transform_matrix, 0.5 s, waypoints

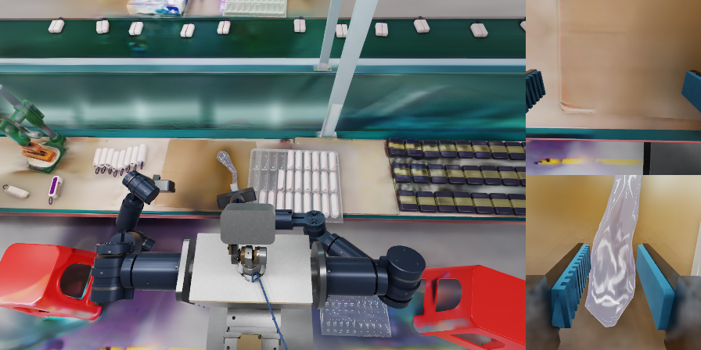R 426 123 26, 59 17 -79, 27 -96 0, 30. L 396 438 95, 31 2 -95, 1 -100 -2, 92. Camera -129 -46 1243, 47 3 -88, 3 -100 -2
right matrix: 0.759 0.271 0.592 0.426 0.213 -0.963 0.167 0.123 0.616 0.000 -0.788 0.026; gripper: 0.030
left matrix: 0.952 0.009 0.305 0.396 0.003 -1.000 0.021 0.438 0.305 -0.019 -0.952 0.095; gripper: 0.092

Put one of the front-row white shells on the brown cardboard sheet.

right matrix: 0.759 0.271 0.592 0.426 0.213 -0.963 0.167 0.123 0.616 0.000 -0.788 0.036; gripper: 0.046
left matrix: 0.953 0.008 0.304 0.397 0.002 -1.000 0.022 0.436 0.304 -0.020 -0.952 0.096
